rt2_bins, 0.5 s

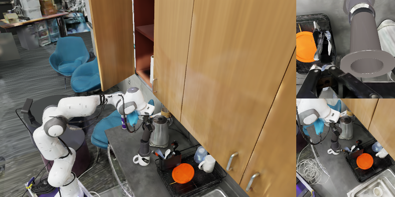R 548 -202 335, 23 -18 -96, 50 87 -4, 83. Camera -252 -939 1341, 60 56 -57, 68 -73 0

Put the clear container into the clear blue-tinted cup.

0 119 133 127 115 107 128 132
